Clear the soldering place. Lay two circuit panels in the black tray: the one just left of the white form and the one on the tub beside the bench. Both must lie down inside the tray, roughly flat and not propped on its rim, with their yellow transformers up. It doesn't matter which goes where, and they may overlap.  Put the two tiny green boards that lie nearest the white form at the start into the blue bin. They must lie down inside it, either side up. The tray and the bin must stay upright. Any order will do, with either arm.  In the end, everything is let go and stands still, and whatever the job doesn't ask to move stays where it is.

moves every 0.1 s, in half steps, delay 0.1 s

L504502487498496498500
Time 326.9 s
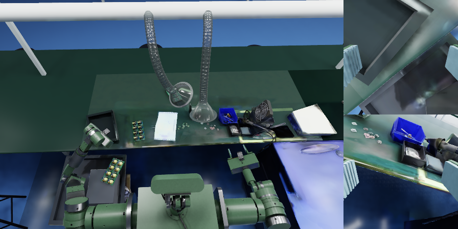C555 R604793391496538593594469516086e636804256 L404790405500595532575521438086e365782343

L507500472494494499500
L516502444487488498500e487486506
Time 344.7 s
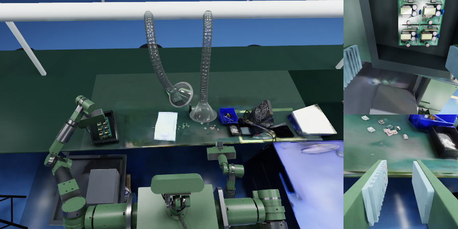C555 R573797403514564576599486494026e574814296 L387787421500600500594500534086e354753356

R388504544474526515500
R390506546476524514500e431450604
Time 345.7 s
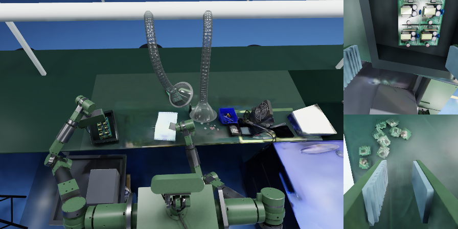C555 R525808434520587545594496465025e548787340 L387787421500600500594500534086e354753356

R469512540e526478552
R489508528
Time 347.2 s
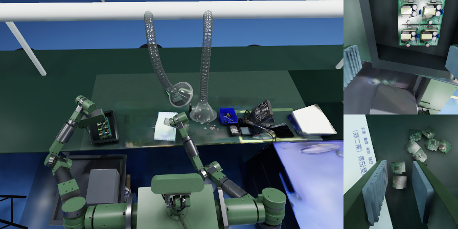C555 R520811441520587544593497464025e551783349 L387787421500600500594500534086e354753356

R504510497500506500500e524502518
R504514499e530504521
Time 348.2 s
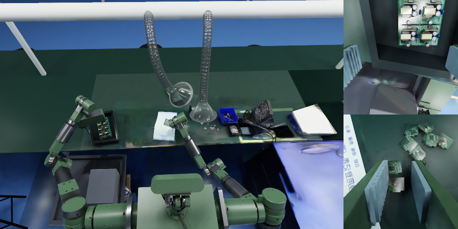C555 R521813441521587545592497461023e556784352 L387787421500600500594500534086e354753356

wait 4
R500504498
hold
hold
R500502500500502500486
R500502500500502500486
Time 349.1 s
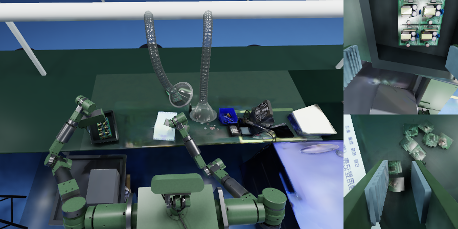C555 R520813441521587545592499461015e556784352 L387787421500600500594500534086e354753356

R500502500498500500495
hold
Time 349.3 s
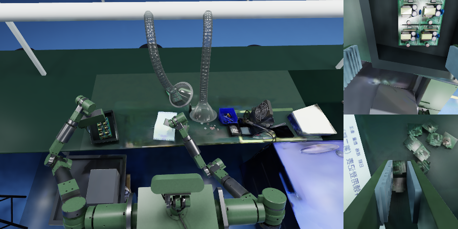C555 R520813441521587545592498461015e556783352 L387787421500600500594500534086e354753356

hold
hold
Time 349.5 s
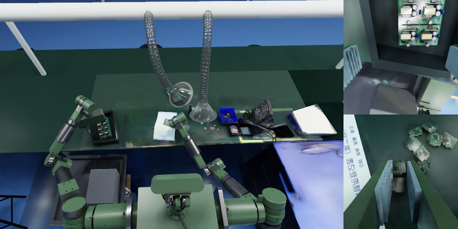C555 R520813441521587545592498461015e556783352 L387787421500600500594500534086e354753356

R502504500500500500506
hold
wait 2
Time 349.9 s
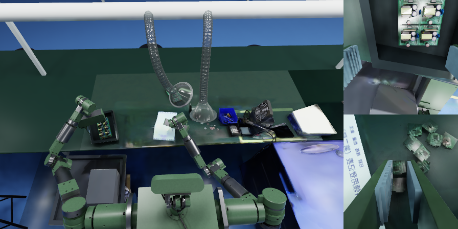C555 R520813441521587545592499461015e556783352 L387787421500600500594500534086e354753356

hold
R501490496
R499478494500498498500
R511468484500494498500
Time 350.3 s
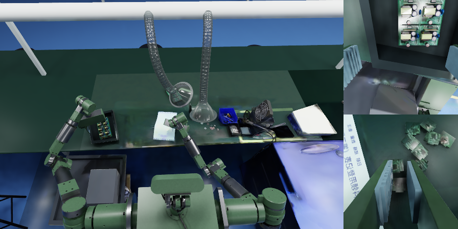C555 R520813440521587544592497461015e556784352 L387787421500600500594500534086e354753356

R524462473500492500500e534516506
R551480456500492500500e558538496
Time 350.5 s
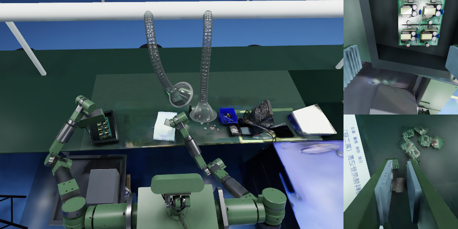C555 R522808438519587545593498464015e559785353 L387787421500600500594500534086e354753356

R575496444500492500500
R589504441500492500500
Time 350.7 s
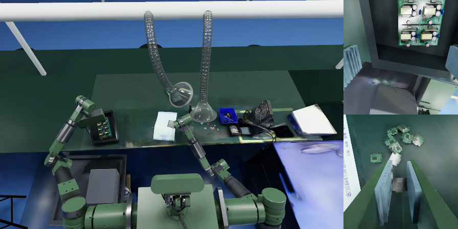C555 R530807432518587546594498467015e566790351 L387787421500600500594500534086e354753356

R592502445500490500500
R598502458500490500500
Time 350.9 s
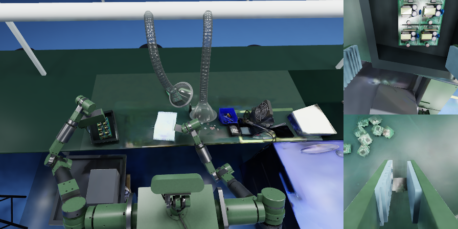C555 R539807426516587547596497472015e573796348 L387787421500600500594500534086e354753356

R605500471500490500500
R607496485500490500500
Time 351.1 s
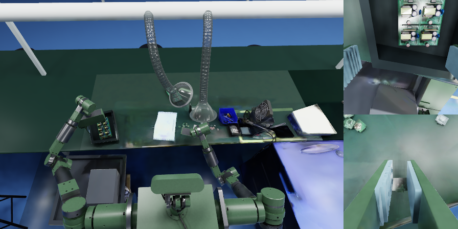C555 R550806423514587547597498476015e582800346 L387787421500600500594500534086e354753356

R608494493500490500500
R610494501500492500500e567514486
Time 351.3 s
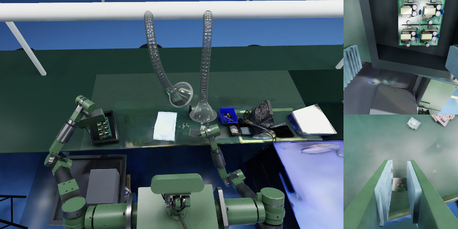C555 R561805422512587548598498480015e590802344 L387787421500600500594500534086e354753356

R609494507498492500500e563510487
R604492516498490500500
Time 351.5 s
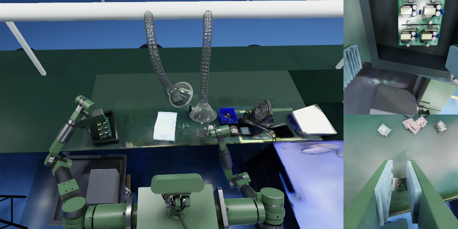C555 R572805423510587547599498483015e597803344 L387787421500600500594500534086e354753356

R604490526500490502500
R595486544499488506500
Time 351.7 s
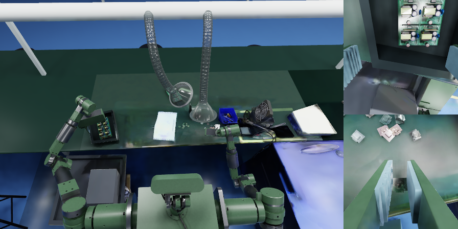C555 R583804425507588548599498488015e604803344 L387787421500600500594500534086e354753356

R587484558497486509500
R566478576498486511500
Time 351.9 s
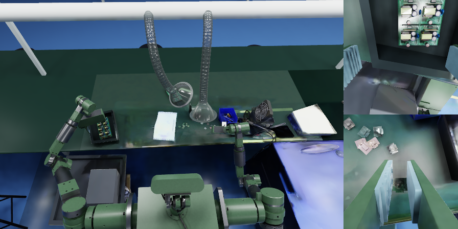C555 R592803431502588547600501494015e611800346 L387787421500600500594500534086e354753356

R548476589498486513500
R524474599497484515500
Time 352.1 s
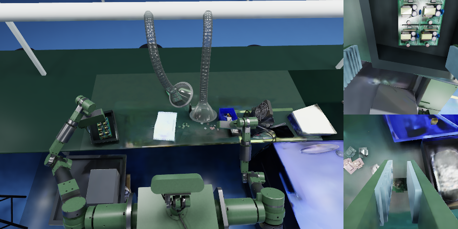C555 R597801440495589546600506499015e614796352 L387787421500600500594500534086e354753356

R510476602495484515500
R502478601497486517500
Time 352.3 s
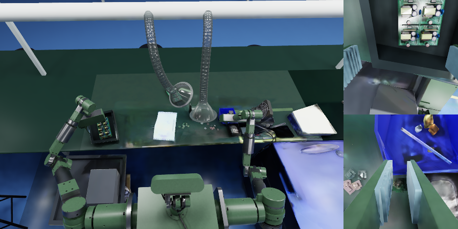C555 R598799451488589543599511505015e615790359 L387787421500600500594500534086e354753356

R501482597497488517500
R500512569498492511500
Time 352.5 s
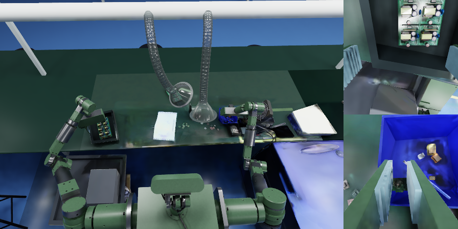C555 R598797461480589541598517510015e615784364 L387787421500600500594500534086e354753356

R500540545499494506500
R501556518
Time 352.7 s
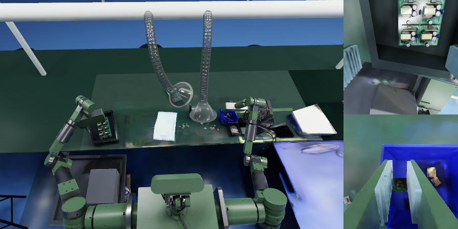C555 R599801467477588541597520512015e615781366 L387787421500600500594500534086e354753356

R501552504
R500540500
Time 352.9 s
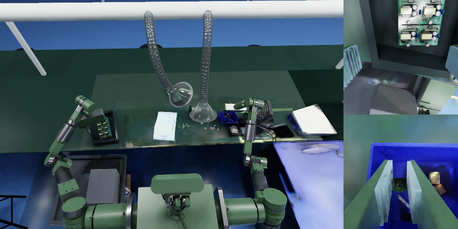C555 R599806467477588541597520512015e615783365 L387787421500600500594500534086e354753356

R500528500
R500512500
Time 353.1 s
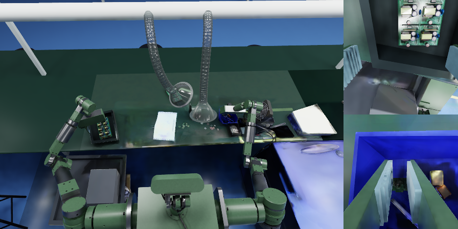C555 R599809467477588540597520512015e615784364 L387787421500600500594500534086e354753356

hold
hold
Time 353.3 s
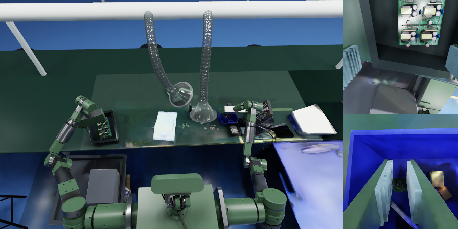C555 R599809467477588541597520512015e615784364 L387787421500600500594500534086e354753356

hold
R500502498500500500514
R500500500500500500510
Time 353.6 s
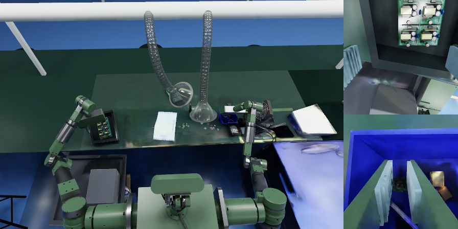C555 R599810467477589540597520512022e615784364 L387787421500600500594500534086e354753356

hold
hold
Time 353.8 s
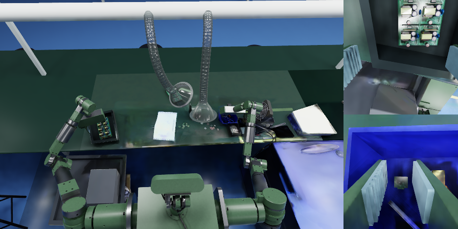C555 R599810467477589540597520512025e615784364 L387787421500600500594500534086e354753356

hold
hold
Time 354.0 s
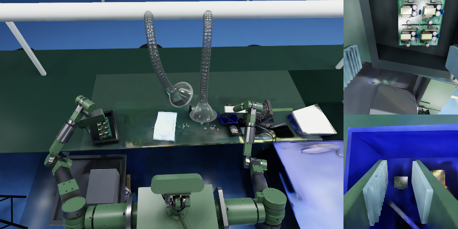C555 R599810467477589540597520512025e615784364 L387787421500600500594500534086e354753356

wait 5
R500484498
R500468500
R499444492
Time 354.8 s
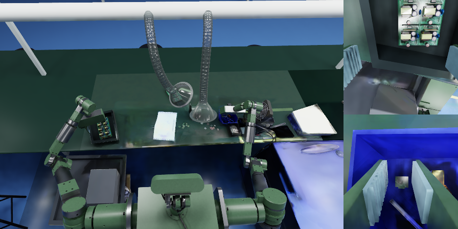C555 R599807467477588540597520513025e615783365 L387787421500600500594500534086e354753356

R497428484
R493456450502506498500
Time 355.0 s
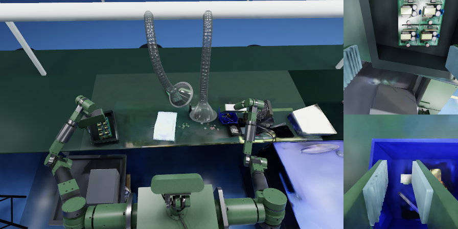C555 R598799465477589540597520513025e615782366 L387787421500600500594500534086e354753356

R492488420503510495500
R487514393501510494500
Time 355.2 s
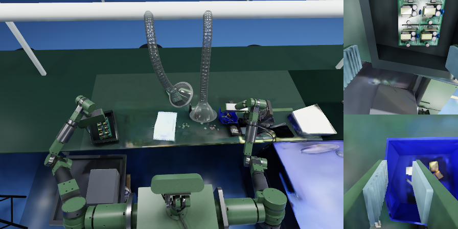C555 R598797457479588543598519509025e615786362 L387787421500600500594500534086e354753356

R483518381503510493500
R463522385503510493500
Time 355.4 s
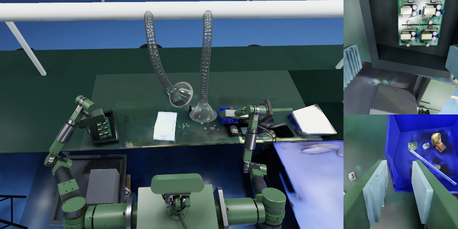C555 R596798445483588545599516505025e615793355 L387787421500600500594500534086e354753356

R446522392503512491500
R421518409503512491500
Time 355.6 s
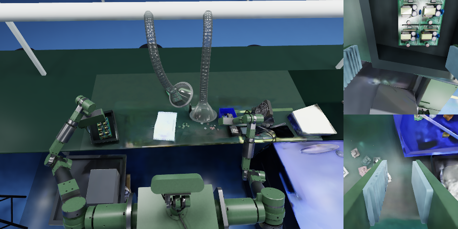C555 R591800434488588547599513501025e612799348 L387787421500600500594500534086e354753356

R403514424505512493500
R389510445505512493500
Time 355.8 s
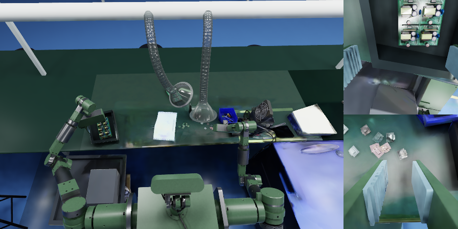C555 R581801426493587549599511496025e606803343 L387787421500600500594500534086e354753356

R383510458503512493500
R378506475503510493500
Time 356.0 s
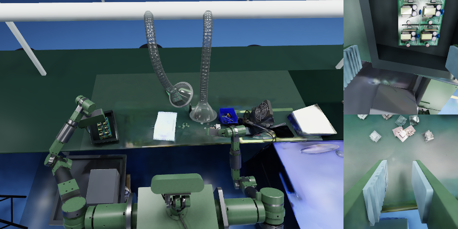C555 R569802421498587550599508491025e597804341 L387787421500600500594500534086e354753356

R375506484503510493500
R375506504505512493500
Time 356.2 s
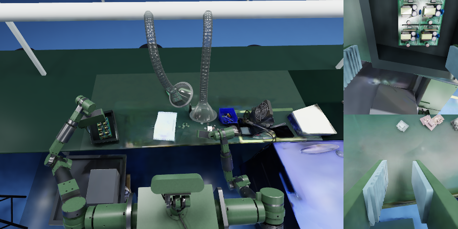C555 R556804419502587550599505487025e588804341 L387787421500600500594500534086e354753356

R376504520505512493500
R386502547504510491500e404462519
